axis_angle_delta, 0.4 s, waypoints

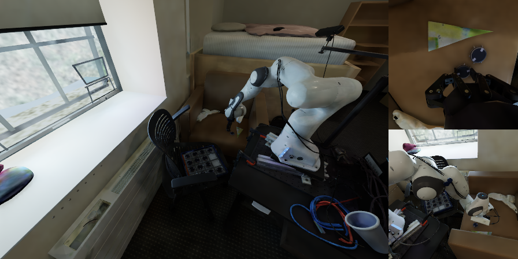R 447 -396 -284, 0 0 -100, -13 99 0, 45. Camera 117 684 618, 44 -63 -65, -82 -57 0

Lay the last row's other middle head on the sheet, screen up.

position: 0.1 -0.3 0.0; rotation: -0.68 -0.54 0.50 0.3; gripper: 2.7
